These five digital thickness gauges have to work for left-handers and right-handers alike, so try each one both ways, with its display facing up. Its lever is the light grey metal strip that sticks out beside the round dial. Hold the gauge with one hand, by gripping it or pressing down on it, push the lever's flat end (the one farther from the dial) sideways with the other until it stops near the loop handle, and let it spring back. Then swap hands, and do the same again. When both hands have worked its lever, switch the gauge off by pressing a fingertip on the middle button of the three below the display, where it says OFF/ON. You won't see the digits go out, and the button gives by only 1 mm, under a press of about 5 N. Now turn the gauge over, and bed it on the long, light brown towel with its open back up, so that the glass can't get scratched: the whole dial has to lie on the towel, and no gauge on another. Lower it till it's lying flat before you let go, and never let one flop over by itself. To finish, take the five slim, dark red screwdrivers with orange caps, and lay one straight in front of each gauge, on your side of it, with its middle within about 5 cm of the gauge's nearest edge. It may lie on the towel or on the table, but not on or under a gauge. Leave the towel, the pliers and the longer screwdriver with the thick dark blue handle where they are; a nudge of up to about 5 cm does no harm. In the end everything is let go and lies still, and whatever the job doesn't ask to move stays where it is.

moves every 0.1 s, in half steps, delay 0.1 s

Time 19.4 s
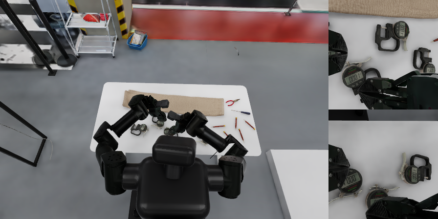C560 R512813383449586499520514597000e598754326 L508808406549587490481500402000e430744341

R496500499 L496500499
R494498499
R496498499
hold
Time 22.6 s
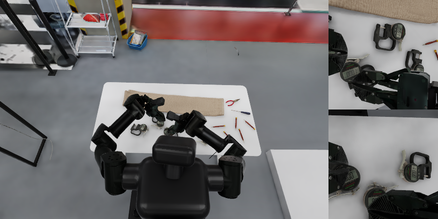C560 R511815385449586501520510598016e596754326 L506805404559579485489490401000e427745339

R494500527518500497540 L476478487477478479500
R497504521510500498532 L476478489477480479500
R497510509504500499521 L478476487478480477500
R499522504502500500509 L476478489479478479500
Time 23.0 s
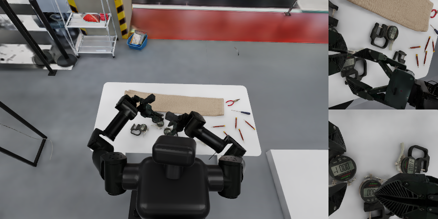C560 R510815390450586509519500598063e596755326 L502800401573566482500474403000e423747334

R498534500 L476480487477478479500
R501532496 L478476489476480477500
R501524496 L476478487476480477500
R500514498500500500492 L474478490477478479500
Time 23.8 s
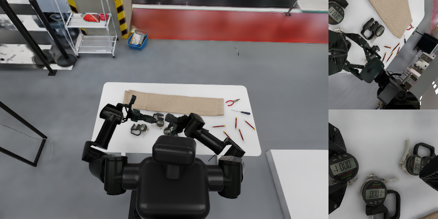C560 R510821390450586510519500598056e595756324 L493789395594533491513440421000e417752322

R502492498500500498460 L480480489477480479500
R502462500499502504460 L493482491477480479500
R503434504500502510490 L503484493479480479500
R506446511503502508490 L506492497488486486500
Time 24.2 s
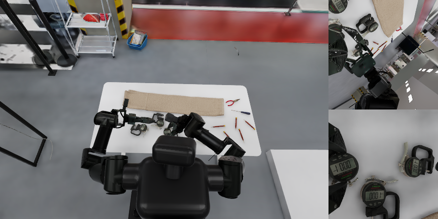C560 R510818389449586508519502598056e596756324 L490785393598517500513426434000e417756315

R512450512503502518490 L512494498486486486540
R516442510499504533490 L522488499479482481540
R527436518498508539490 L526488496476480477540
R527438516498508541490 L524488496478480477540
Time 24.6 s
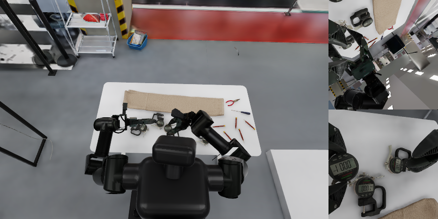C560 R511806391435576509520506598056e601755320 L493783393599506511511417446032e422760309

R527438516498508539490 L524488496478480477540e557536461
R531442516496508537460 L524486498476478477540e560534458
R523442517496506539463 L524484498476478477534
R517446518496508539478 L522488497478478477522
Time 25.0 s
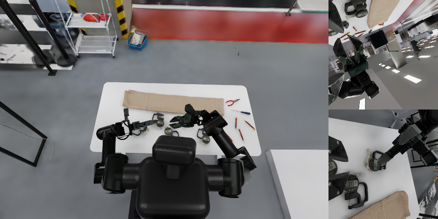C560 R515792393416553510520514597016e605757312 L499780392597493525503408462080e432767302

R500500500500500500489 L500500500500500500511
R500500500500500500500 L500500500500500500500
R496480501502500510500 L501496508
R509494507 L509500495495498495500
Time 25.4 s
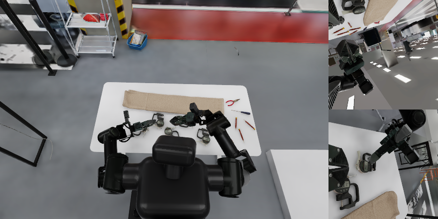C560 R515787394411545511520516597000e605758310 L500779392595490530500406467097e436769299

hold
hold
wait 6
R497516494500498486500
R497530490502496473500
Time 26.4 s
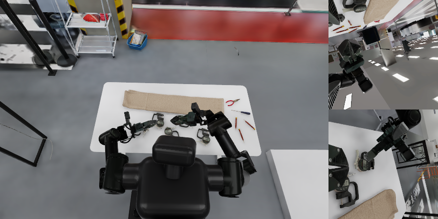C560 R516788395412546512521517596000e605758309 L500779392594489531499405468097e438769299

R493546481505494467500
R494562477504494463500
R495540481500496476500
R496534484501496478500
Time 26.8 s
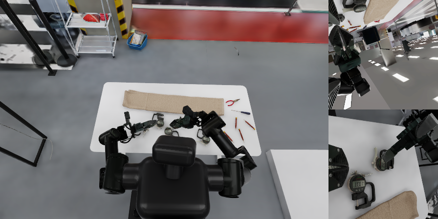C560 R515798391423564510522511597000e606757313 L500779392594489531499405468097e438769299

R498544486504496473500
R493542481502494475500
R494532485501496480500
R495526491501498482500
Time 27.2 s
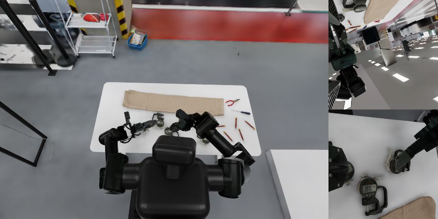C560 R514806388435576509521506598000e604756317 L500779392594489531499405468097e438769299

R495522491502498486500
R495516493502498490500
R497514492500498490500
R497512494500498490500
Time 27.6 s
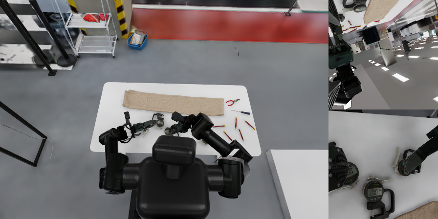C560 R514811386443582510521503598000e602755319 L500779392594489531499405468097e438769299

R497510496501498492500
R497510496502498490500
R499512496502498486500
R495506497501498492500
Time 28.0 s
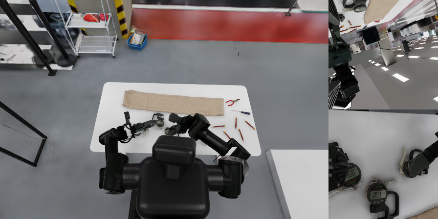C560 R514813386449586510520501598000e601755322 L500779392594489531499405468097e438769299

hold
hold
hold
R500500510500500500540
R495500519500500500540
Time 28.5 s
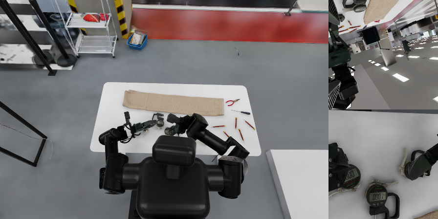C560 R513814385451587509520501598003e599754324 L500779392594489531499405468097e438769299

R492500526502500500540
R488500528502498500540
R493502519500498500532
R497502509500500500521
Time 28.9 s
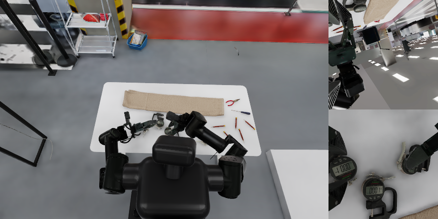C560 R512814390451587510519500598053e597754326 L500779392594489531499405468097e438769299

R500514500500500500509
R500524498
R501526496
R499518496
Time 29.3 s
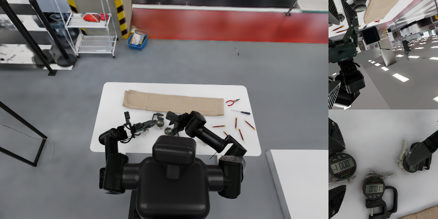C560 R512817391451586510519499598068e597754326 L500779392594489531499405468097e438769299

R500514498
R500516498
R500518498
R500516498
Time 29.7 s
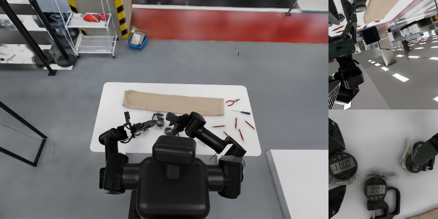C560 R512819391451586510519499598068e596755325 L500779392594489531499405468097e438769299

R500510498
R500504498
R500504498500500500492
R500506498500500500492
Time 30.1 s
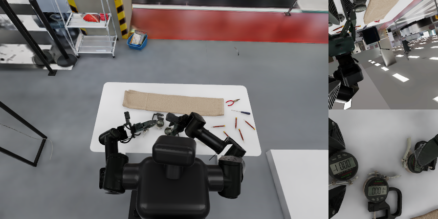C560 R512821391451586510519500598068e596755325 L500779392594489531499405468097e438769299

R499506496500500500460
R500504498500500500460
R500502498500500500460
R500502498498500500460
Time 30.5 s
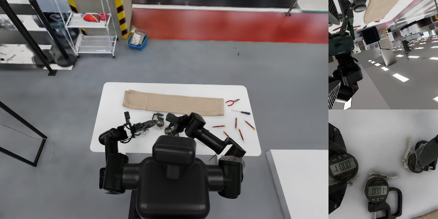C560 R512821391451586510519499598055e596755325 L500779392594489531499405468097e438769299

R500502498498500500460
hold
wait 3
R502480498 L502500502497498496500
R502456498 L504498501493496495500
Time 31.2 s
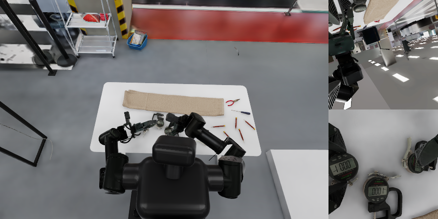C560 R512821391451587509519501598055e596755325 L501779392594489531499405468097e438769298

R497430509502502516490 L508498499491494491500
R497416519503504532490 L510494498490494489500e502502484
R508450515501504522490 L508498499493496493500e482498487
R508460515499506522490 L506504497493496495500
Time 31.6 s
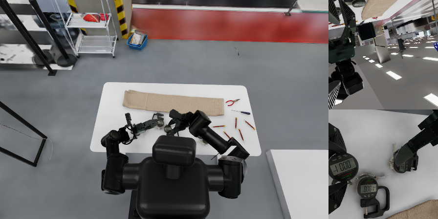C560 R511810391441580509520504598055e600755322 L502777392592485535495404473097e441770297

R498448514497506535490 L510500497491496491500
R508440523498508539490 L512496496488494490500
R512442523498508539490 L510496498488494490500e499502480
R509442521498508539490 L510494498488494490500e491500479
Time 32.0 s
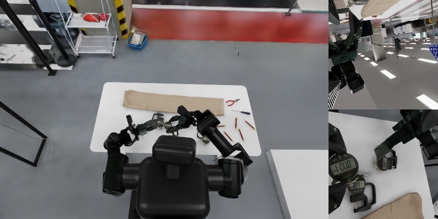C560 R510800393423564509522512597055e602757316 L504776392590482540490403479097e443771294

R507442521498508539490 L512504496487494492500
R503438520498508539490 L514500496488494490500
R503438520498508541490 L512496498490494487500e501500480
R503438520498506541490 L510496498490494489500e490498477
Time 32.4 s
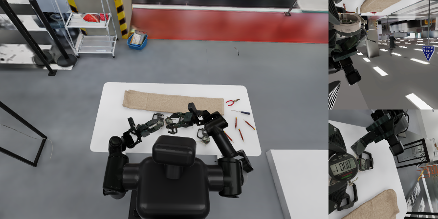C560 R511788396409540512522520595055e601760310 L506775392587479545483402486097e444771290

R505440519498506539490 L515504494487496492500
R503438522498508539490 L514500496488494490500
R503444518497508537490 L510494498490494489500e495498479
R502462512500504524490 L506498499493496493500e475494484
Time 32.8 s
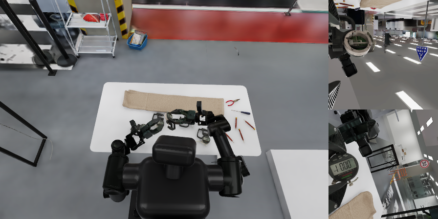C560 R511777400402514516519529594055e597763307 L509774392583476551476403493097e445771287

R503468510501504520490 L511504492493500497500
R504464512501504520490 L509502495495498497500
R502468510499502518490 L506498499495496495500
R501472508500502514490 L506498499495498497500e471494492
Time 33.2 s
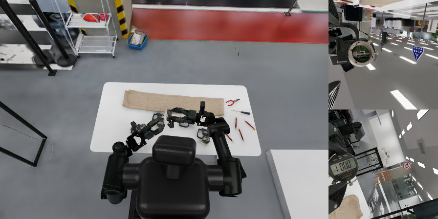C560 R512771401402499518516533593055e593765306 L510774392581476553473404497097e442771284

R501474508502502512490 L504498499497498496500e459490494
R503480506501502508490 L507504493
R503482506502502512490 L507502493495500497500
R503478508500504516490e500500500 L502500500495498497500
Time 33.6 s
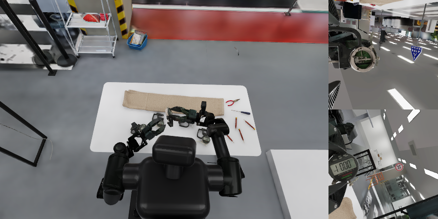C560 R512768402402492519515535593055e591766306 L511774392580475555471404498097e438770283

R501478506498504516490e502500500 L502500500495498497500e479494495
R502486502502500510490 L502498500e471492496
R502492502 L505502493
R498492502 L503500495
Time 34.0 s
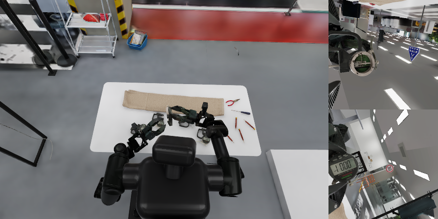C560 R512766403403484520513537592055e591766306 L511774392579475556470405500097e436769282

R498488502
R500490502
R500492502
R500494502
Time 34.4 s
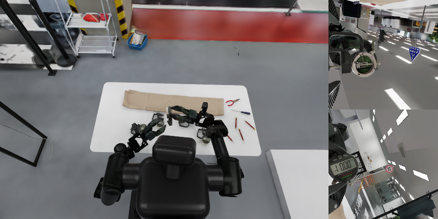C560 R512765403403483520513536592055e591766306 L511774391579475556470405500097e436769282

R500496502
hold
hold
hold
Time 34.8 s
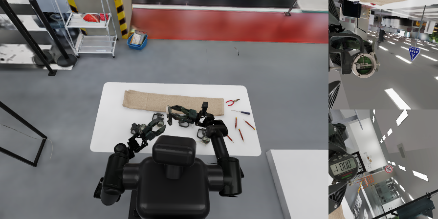C560 R512765403404483520513536593055e591766306 L511774391579475556470405500097e436769282

hold
L507496505499500496500
L514492510
L523488521499500494500
L530488526e502502526
Re516494500 L528490522e493500523
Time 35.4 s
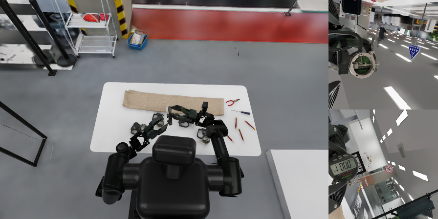C560 R512765403404483520513536593055e591766306 L514772394578472556466406500097e437770284

Re518494501 L524494513
R500506498 L513498506498500500460
L505500503498500500460
L502500500500500500460
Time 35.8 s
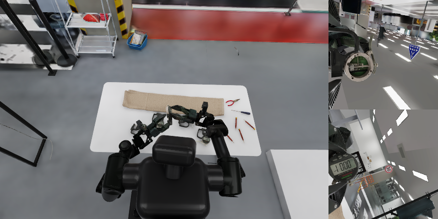C560 R512765403404483520513536593055e592765307 L518771396578473556466406501089e437770287

L500498500500500500460
L500498500500500500460
L500498502500500500460
R500500498500500500514
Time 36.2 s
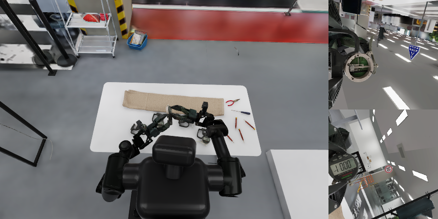C560 R512764403404483520513536593055e593765307 L518771396578473557466406501085e437770287

R500500498500500500513
R500502498500500500511
R502504500498502500505
hold
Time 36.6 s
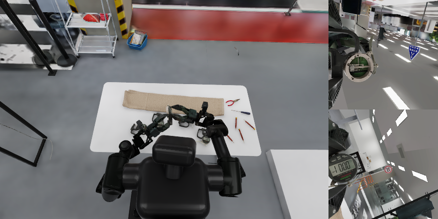C560 R512764403404482520513536593067e593765307 L518771396578473556466406501085e437770287

hold
hold
hold
R522498499 L498500500
R544496495 L496502503501500504490
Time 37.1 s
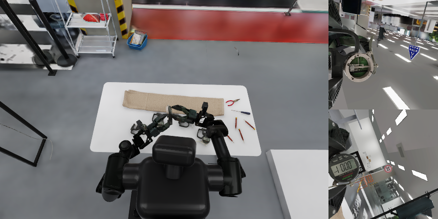C560 R513764403404482520513536592067e593765306 L518771397578473557466406501085e437770287

R554502498503500491500 L480512515501500520490e458488515
R548508499504500485500 L464520530503502536490e439480525
R519520505507500481500 L455522537504502542490
R492528511509500478500 L451520540504502540490
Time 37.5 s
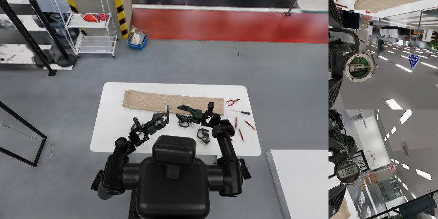C560 R522766403403489520515533593067e599763305 L513775401582487556483401501085e430767290

R477532512507498479500 L446522543506500540490
R477532512507500479500 L446524545506500540490
R478532513509500476500 L448526544504502540490
R477532512509498476500 L446524545504502540490
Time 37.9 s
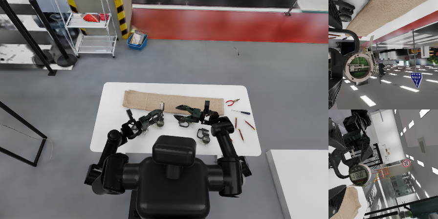C560 R518773405402503520520526594067e600762308 L503781409583510555512401499085e421763297

R477530512509498478460 L446524547504500540490
R477532512507500479460 L448526544502500540490
R477532512507500477460 L448526542502502540490
R477530512509498476460 L446526545504502540490
